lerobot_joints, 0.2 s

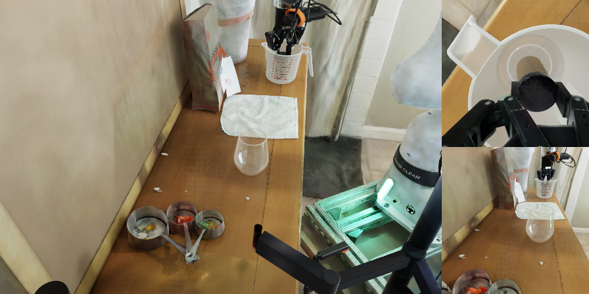R joints -29 19 34 -117 -16 132 12, 587 32 89, 0 0 -100, -5 100 0, 43. Camera -415 715 680, 70 -32 -64, -41 -91 0
{"j1.pos": -28.9, "j2.pos": 18.8, "j3.pos": 33.6, "j4.pos": -117.1, "j5.pos": -15.8, "j6.pos": 132.0, "j7.pos": 12.0, "grip.pos": 50}

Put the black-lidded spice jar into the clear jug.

{"j1.pos": -28.9, "j2.pos": 18.8, "j3.pos": 33.6, "j4.pos": -117.1, "j5.pos": -15.8, "j6.pos": 132.0, "j7.pos": 12.0, "grip.pos": 65}
